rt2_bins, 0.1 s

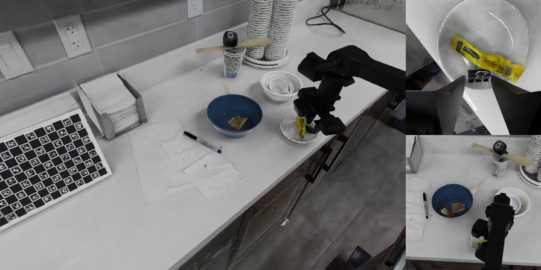R 435 -65 29, 0 -1 -100, 88 -48 1, 39. Camera 210 570 605, 53 -43 -74, -62 -78 1

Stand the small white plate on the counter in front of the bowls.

0 129 129 127 128 128 128 139
